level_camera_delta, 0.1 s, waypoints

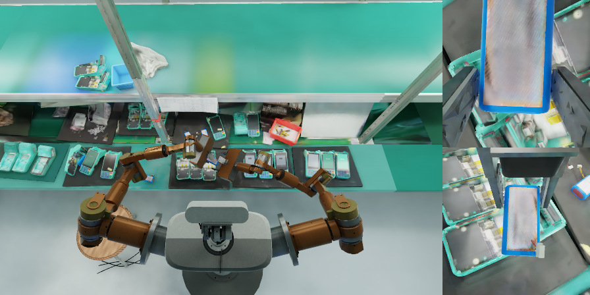R -34 1170 532, -63 63 45, 43 -20 88, 84. L -86 1212 571, 23 97 12, -41 21 -89, 36. Camera 1327, -1 89 46, 100 1 0

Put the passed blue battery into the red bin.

R501501500500501500500 L507488492500500500489
